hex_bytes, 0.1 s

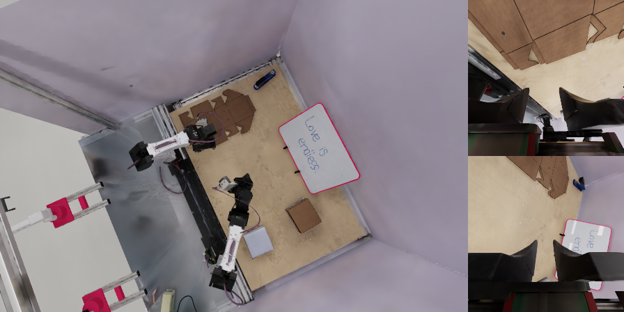R 53 1312 13, -8 58 81, 54 -66 53, 36. L -146 1400 172, 12 99 2, 98 -12 13, 70. Camera 1490, 0 100 9, 100 0 0

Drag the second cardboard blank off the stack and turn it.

8347FE8897F885E74F9AC81B7CA81482580075F35E
